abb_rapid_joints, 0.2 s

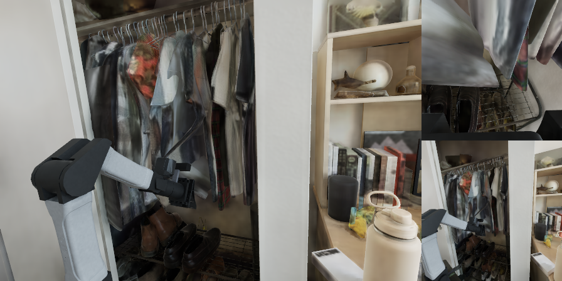R joints 15 89 51 5 11 0, 418 79 104, 85 2 -53, 9 -99 11, 38. Camera -111 -440 492, 79 59 -18, 59 -80 -6
MoveAbsJ [15.1,89.2,51.4,4.8,11.5,0.4], vmax, fine, tool0;
g_MoveTo 38.2;

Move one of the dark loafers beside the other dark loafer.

MoveAbsJ [18.5,98.3,47.0,13.8,15.6,-1.4], vmax, fine, tool0;
g_MoveTo 34.0;
